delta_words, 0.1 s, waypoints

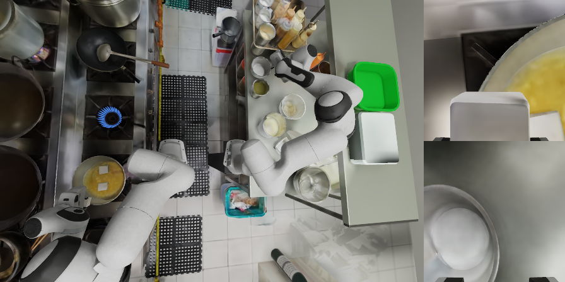R 570 908 572, -14 98 16, 63 21 -74, 40. L -554 948 -259, 0 100 1, 8 -1 100, 40. Camera 1045, 15 98 9, 99 -15 0

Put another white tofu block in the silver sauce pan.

R right 0 tipaway 0 close 1 L left 4 away 32 cw 1 open 1
